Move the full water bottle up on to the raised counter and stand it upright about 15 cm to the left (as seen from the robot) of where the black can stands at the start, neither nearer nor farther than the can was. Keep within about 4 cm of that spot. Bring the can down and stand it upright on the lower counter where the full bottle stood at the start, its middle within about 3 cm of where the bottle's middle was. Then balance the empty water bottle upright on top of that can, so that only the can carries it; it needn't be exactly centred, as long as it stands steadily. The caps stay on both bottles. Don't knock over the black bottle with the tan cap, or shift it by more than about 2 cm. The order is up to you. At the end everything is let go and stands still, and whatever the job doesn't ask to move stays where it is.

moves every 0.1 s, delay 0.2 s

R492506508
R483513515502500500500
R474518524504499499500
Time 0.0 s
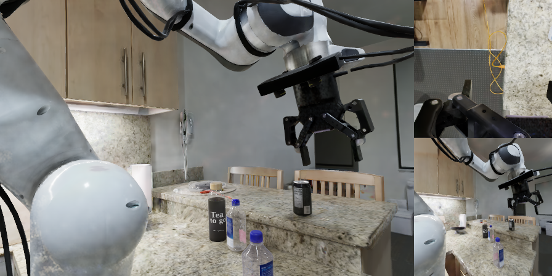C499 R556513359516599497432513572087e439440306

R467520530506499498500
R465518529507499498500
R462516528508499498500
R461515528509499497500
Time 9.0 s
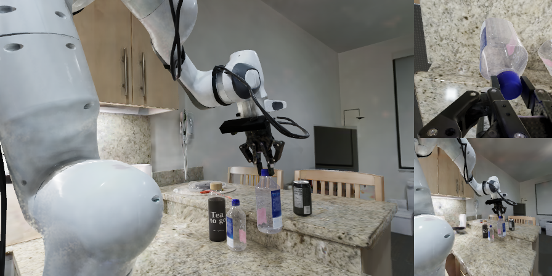C499 R541524427519597517423504564030e456436324

R506475548504499502490
R506476550504500502490
R506476553504499502490
R506475558504499502490
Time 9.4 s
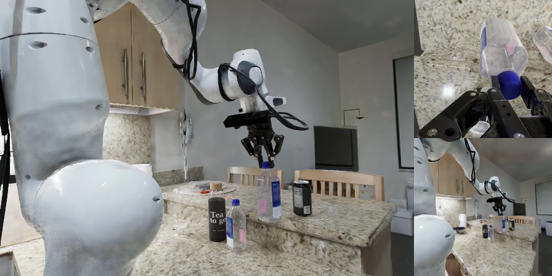C499 R544519437518597518422504562030e461436331

R504477550504499501490
R504479552504500501490
R504480554503499501490
R505479559503499501490
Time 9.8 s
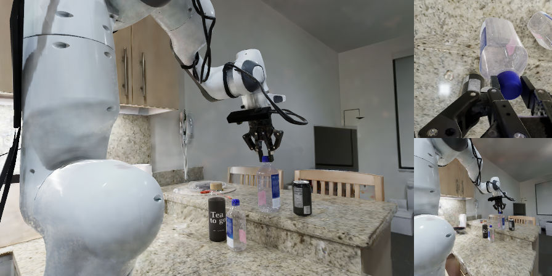C499 R547515448518597519421503561030e467437338

R504481551
R506485553
R506488555502500500490
R507489559502499499490
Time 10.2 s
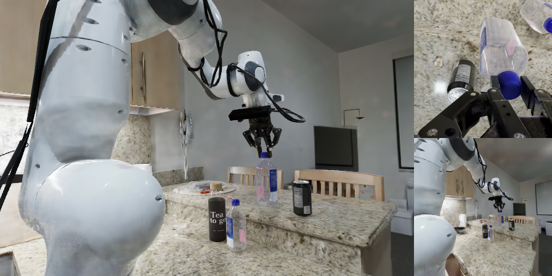C499 R548513460516597519420501559030e473440346

R504489552
R504495553
R504500554503499500490
R504503555
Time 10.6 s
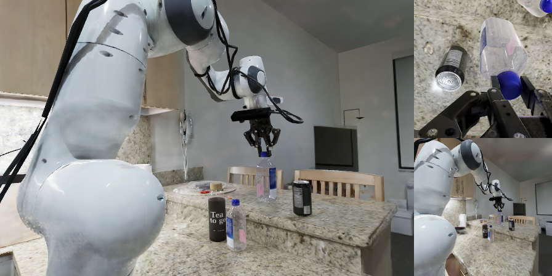C499 R551513471516597519419502558030e478445355

R502502549
R501504544
R500504538
R498503534
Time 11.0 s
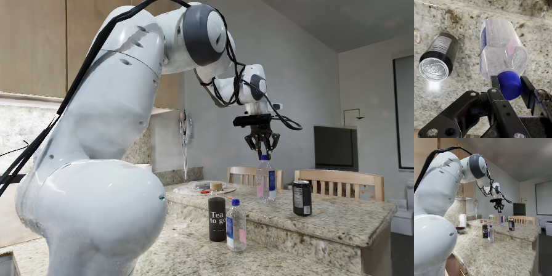C499 R553517482515597520418501557030e483450364

R497501530
R496499527
R495497525503500498490
R494495523503499498490
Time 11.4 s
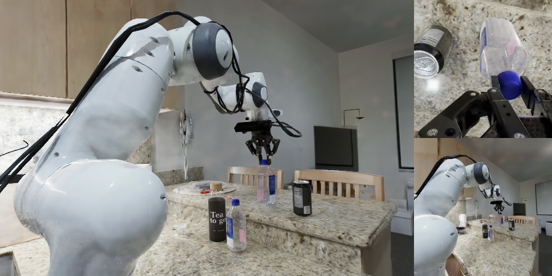C499 R554522488514597520418501557030e486455369

R494494523503500498490
R494494523503500499490
R494494523503500499490
R494493521503500499490
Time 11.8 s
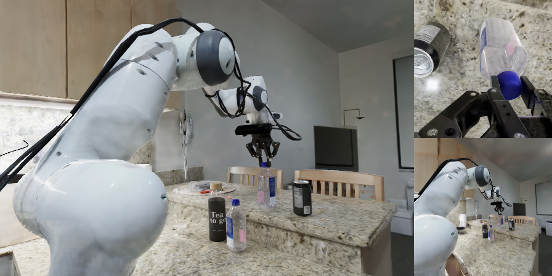C499 R555525490515597519418501557030e487457371

R493492518
R492490516
R491488515
R491487514
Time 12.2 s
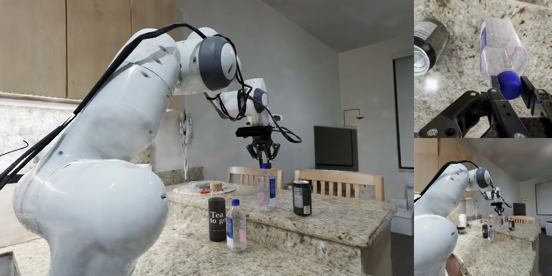C499 R555526492514597520418501557030e488459373

R490488514
R491490512
R495494508
R499498503
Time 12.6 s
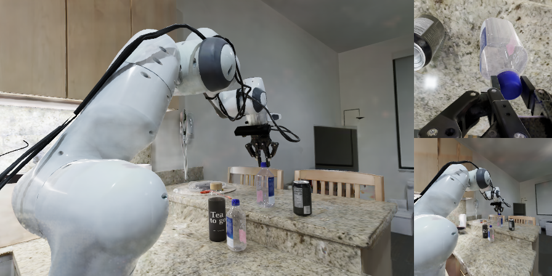C499 R554524494515597521418500557030e488459373

R503500499
R504501498
R503501498
hold
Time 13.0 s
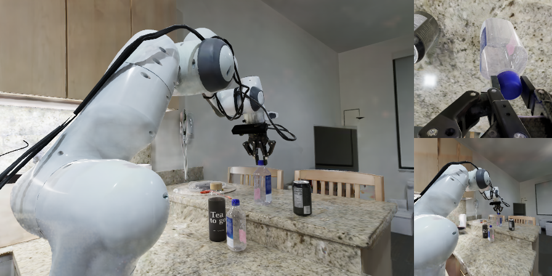C499 R553523496515596522418500557030e487459374

hold
hold
hold
hold
hold
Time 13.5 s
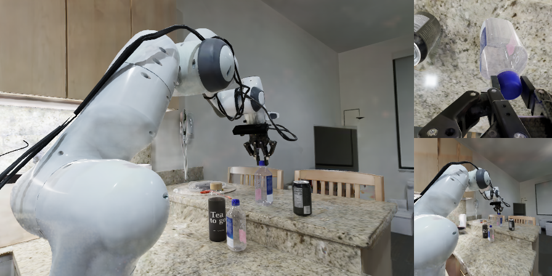C499 R553523495515596522418500557030e488460374

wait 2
R505499505
R510499509
R511499510
R509505508
R505510506
R503511504
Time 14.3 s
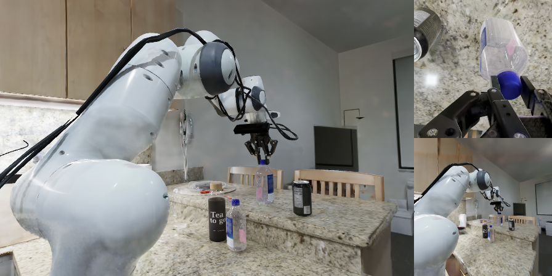C499 R555522497516596522418500558030e488461375

R501511503
R502510503
R502507503
R502507503
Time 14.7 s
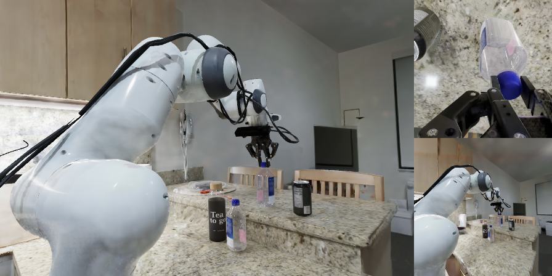C499 R555525497515597521418500558030e489463377

R502507503
R502506503
R502506502
R502505502501499499530
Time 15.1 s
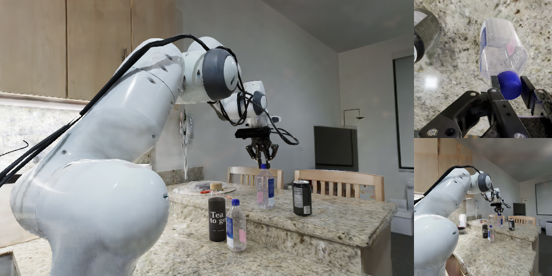C499 R555527498515597521418500558030e489464377

R501504501501499499530
R501503501501499499530
R500504500500499499522
R500507498500499500512
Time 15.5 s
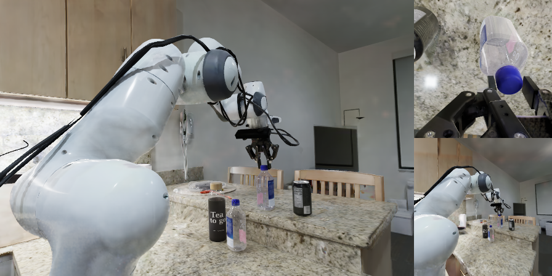C499 R556527498515596522418500558042e490464377

R500508498
R500508497
R499508497
R499506498
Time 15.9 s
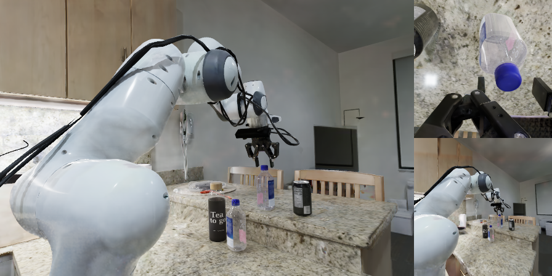C499 R556527499516596522418500558060e490464377

R499503498
hold
R500498499
R500498499
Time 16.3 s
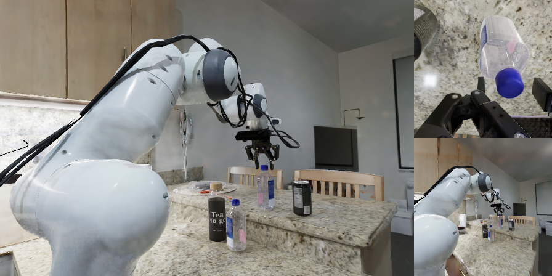C499 R556529498515596522418500557060e490464377

R500498499
R500498499
R499498499
hold
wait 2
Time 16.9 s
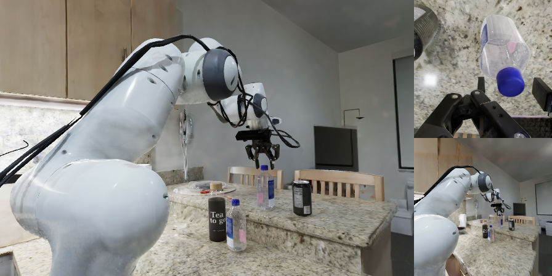C499 R556528498516596522418500557060e490464377

hold
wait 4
R498492498500500500528
R496483496500500500528
R499468488499500500525
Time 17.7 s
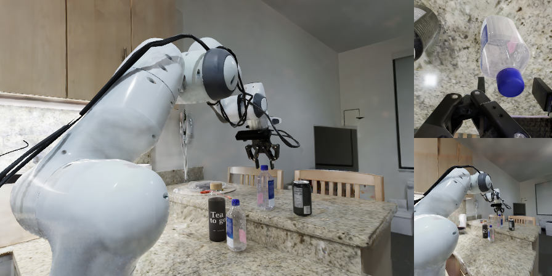C499 R556528498516596522418500557061e489463377

R502457480498501501515
R512461472497502502505
R522469467497502503500
R527481467497503503500
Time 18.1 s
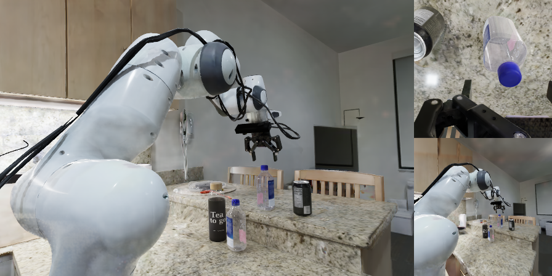C499 R556520495516596521418501557087e489461374

R531496468497503504500
R532506470497504504500
R532512471496504504500
R531520474496504504500
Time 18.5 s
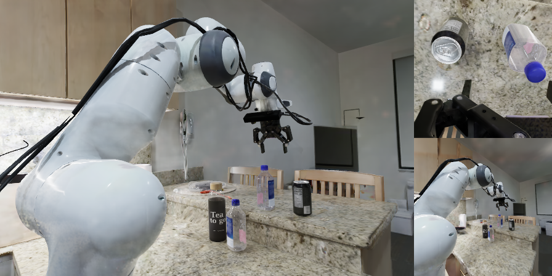C499 R564514484515597518420501560087e490458370

R529525478496504504500
R526528483497503504500
R522525488498503503500
R517524494498502503500
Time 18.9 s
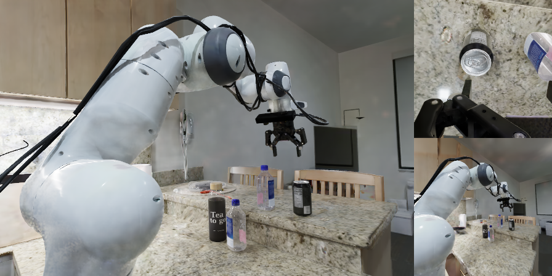C499 R573518474512598513423501563087e493459369

R513521498
R511520501
R510517502500501501500
R510515503
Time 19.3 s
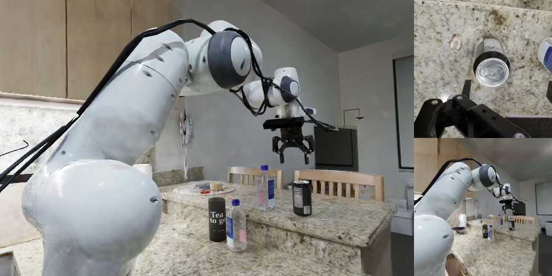C499 R578524470510599511424501565087e496460369

R510514504
R511513504501501500500
R511513505
R511513505
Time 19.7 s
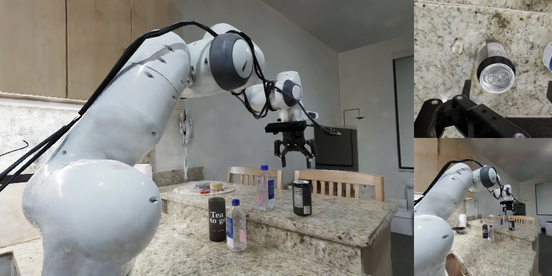C499 R579527469509599509424501565087e497461369

R510511506
R508508506
R507506507
R507505507
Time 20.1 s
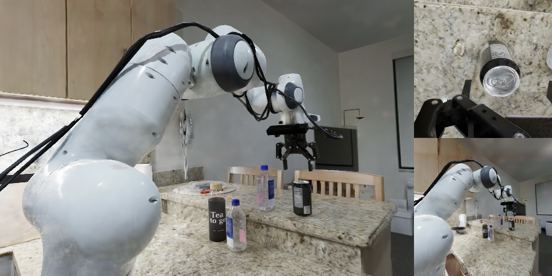C499 R580530469509599509424501566087e497462369

R507505507
R507505507
R506504506
R505503505
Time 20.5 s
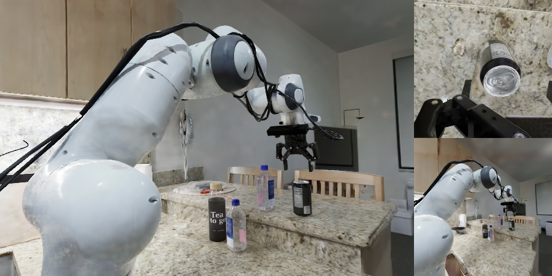C499 R580530469509599510425500566087e498462370

R503500505
R502498504
R500498503
R499499501
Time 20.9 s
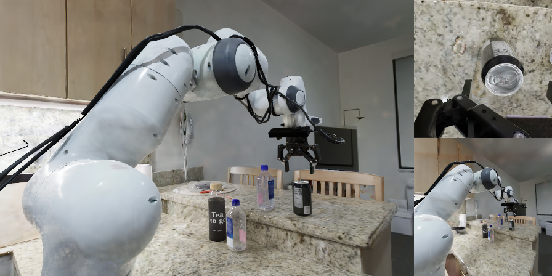C499 R582532470509599511425500566087e498463370

hold
hold
R499500498
R499500498
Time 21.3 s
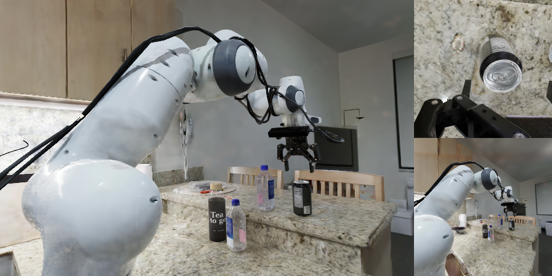C499 R582531471509599511424500566087e498464371

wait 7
R501512501
R503523501
R504530502
R505532503
R505528503
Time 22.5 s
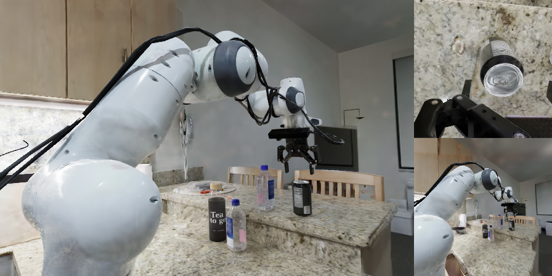C499 R581534470508599510425500566087e499464371

R504523503
R504517503
R503514502
R503512502
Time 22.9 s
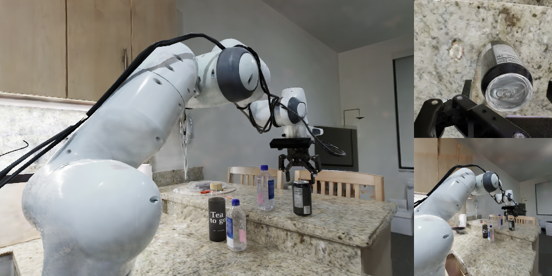C499 R582542471508599509425500566087e500467373

R503512502
R503512502
R502512502
R502509502
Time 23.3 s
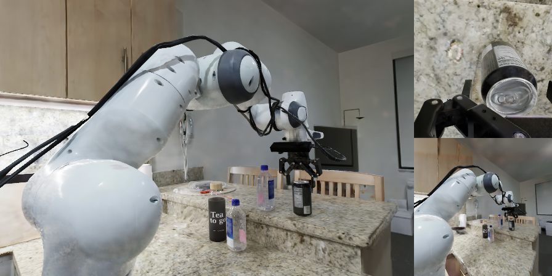C499 R583545471508599509425500566087e500468373

R502506501
R502504501
R501503501
R501503501
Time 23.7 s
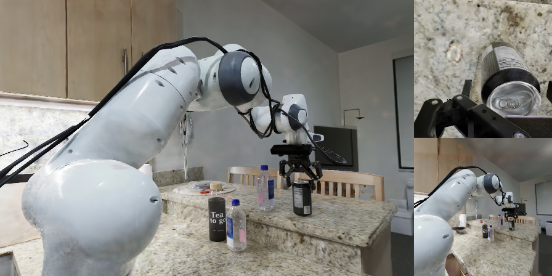C499 R583547471508599509425500566087e501468373

R501503501
R501502500
hold
hold
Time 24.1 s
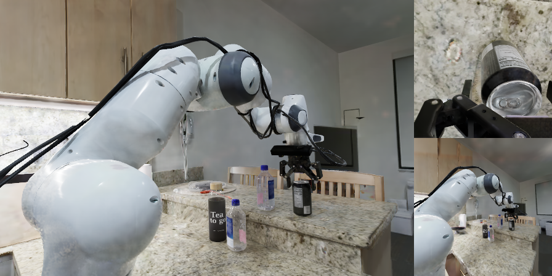C499 R583547472509599510425500566087e501468373

R499498498
R499498498
R499498498
R499498498
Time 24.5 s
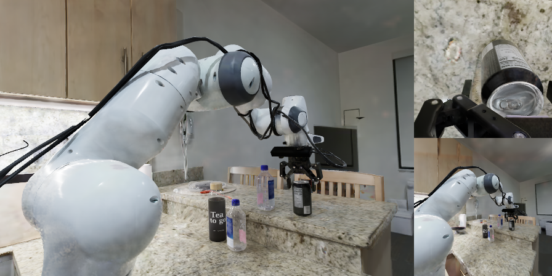C499 R584548472509599511425500566087e501468373

R499498498
R499498498
hold
hold
hold
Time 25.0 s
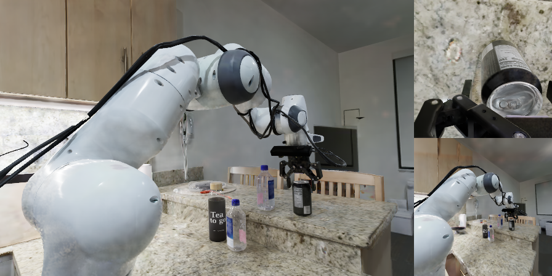C499 R583547472509599511425500566087e500467373

hold
hold
R500501501499500500460
R500500501499500500460
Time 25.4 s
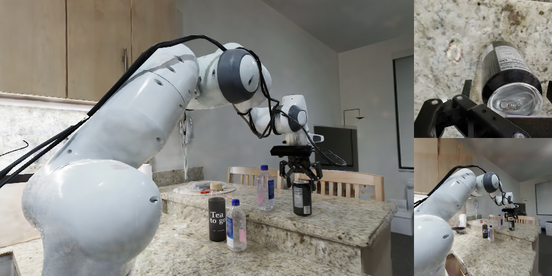C499 R583547472509599510425500566087e500467373

R500500501499500500460
R500500501499500500460
R500500501499500500460
R500500501499500500460
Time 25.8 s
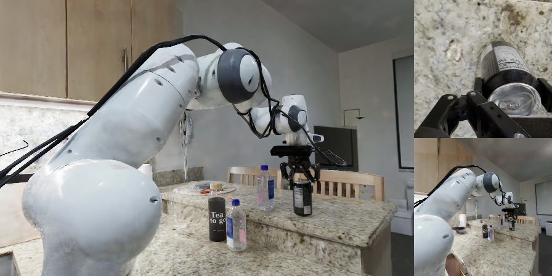C499 R583547472509599510425500566066e500467373

R500500501499500500460
hold
hold
hold
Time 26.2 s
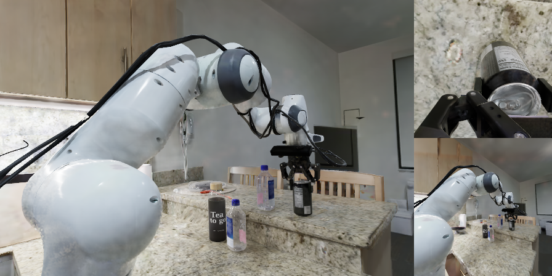C499 R583547471509599510425500566066e500467373

R502501502
R503491502
R503481502
R496467492
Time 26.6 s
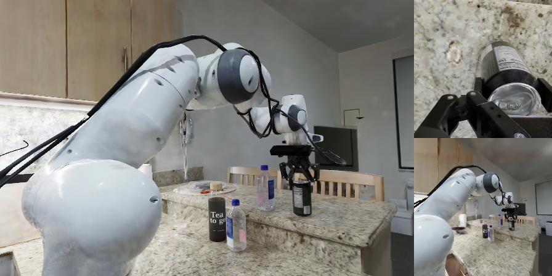C499 R583547471509599509424500566066e500467373

R489456483
R480459471
R472465461501502499490
R466473452
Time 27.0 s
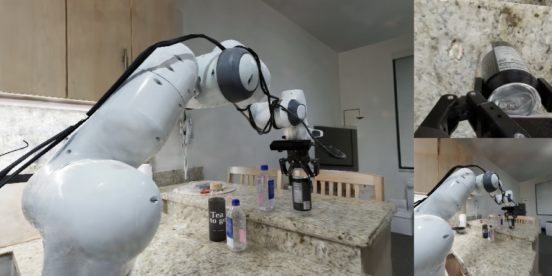C499 R582541471509599509424501566066e499465372

R471482457
R470489456
R469494455502502499490
R467497452503502499490
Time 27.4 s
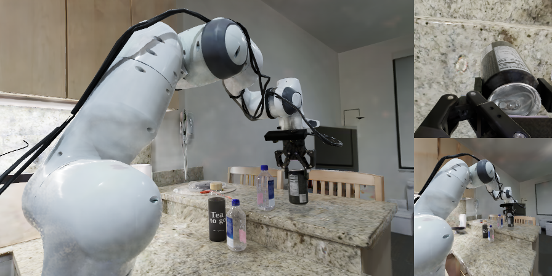C499 R576534462508599507425501566066e493456365

R472496460503502499490
R470497459504502499490
R469499458504502499490
R466502454504502499490
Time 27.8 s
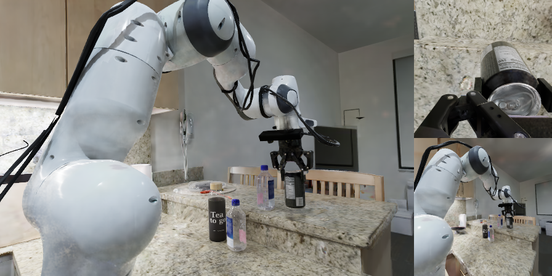C499 R569535452508599506425502566066e487448357

R471500461504502499490
R470502461504502499490
R470504460505502499490
R468507457505502499490
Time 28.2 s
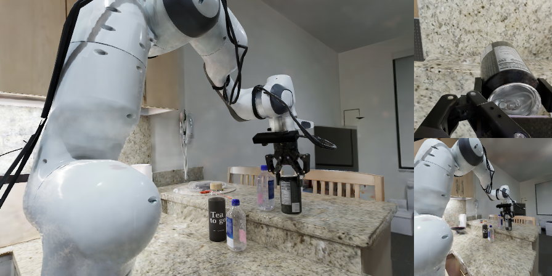C499 R562537442508600505426502567066e480443350

R473505464505502499490
R472506463505502499490
R471507462505502499490
R468510459505502499490
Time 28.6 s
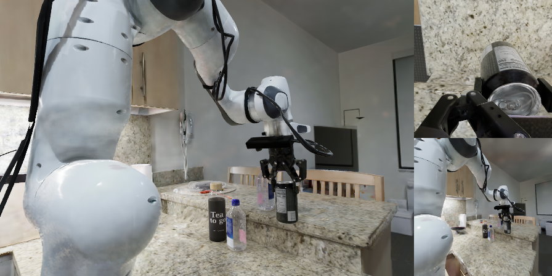C499 R556541432508600505426503567066e474440343

R473507466505502498490
R473508465506502498490
R472509464506502498490
R470511459505502498490
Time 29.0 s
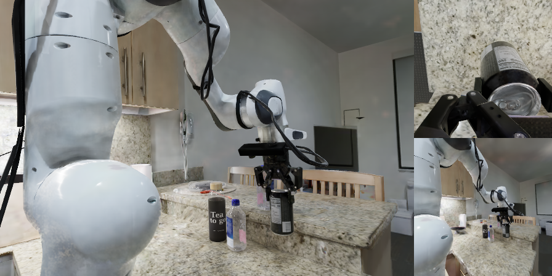C499 R549546423508600505427503568066e469437337

R475508466505502499490
R475508465505502498490
R475509464506502498490
R472512461506502498490
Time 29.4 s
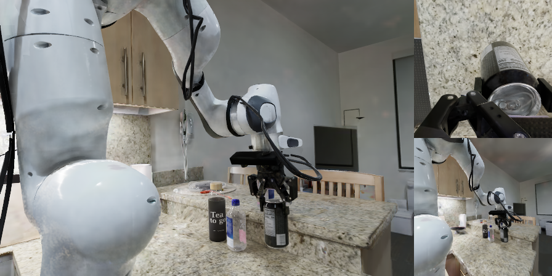C499 R542551414508600505427503569066e464436331

R477509467505502498490
R476510466505501498490
R476512466505501498490
R476515464505501498490
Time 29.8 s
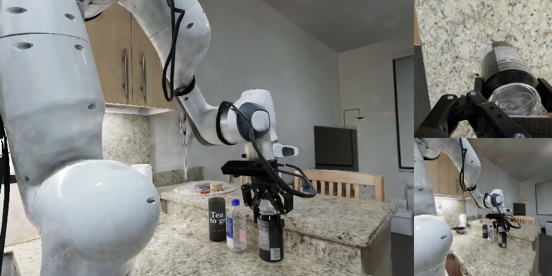C499 R536556405508600505428502570066e459436326

R479512469505501498490
R483513474506501497490
R487512480506501497490
R490512483505501497490
